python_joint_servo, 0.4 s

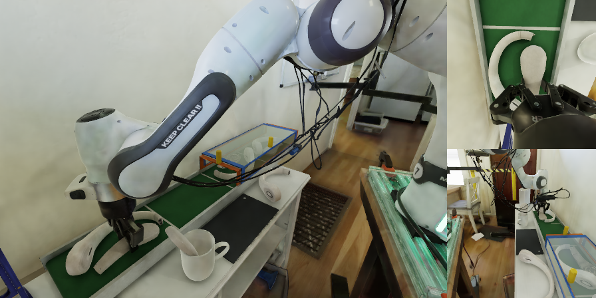R joints 16 66 8 -68 -15 135 -43, 695 278 60, 4 -2 -100, -96 26 -5, 48. Camera 318 571 514, 33 -85 -42, -93 -36 0
arm.servo_j([0.288, 1.158, 0.142, -1.190, -0.257, 2.355, -0.759])
arm.gripper.move(0.048)

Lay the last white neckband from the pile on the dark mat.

arm.servo_j([0.286, 1.157, 0.142, -1.203, -0.258, 2.389, -0.782])
arm.gripper.move(0.061)
